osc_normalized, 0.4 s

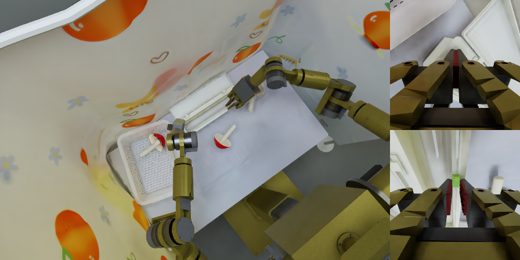R 575 -111 97, 4 43 -90, -100 7 0, 11. L 644 129 93, 23 -26 -94, 61 -71 35, 0. Camera 437 210 1334, 12 -9 -99, -62 -79 0

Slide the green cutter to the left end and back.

[-0.008, -0.121, 0.003, -0.048, 0.000, 0.007, 0.83, 0.000, 0.000, 0.000, 0.000, 0.000, 0.000, 1.00]
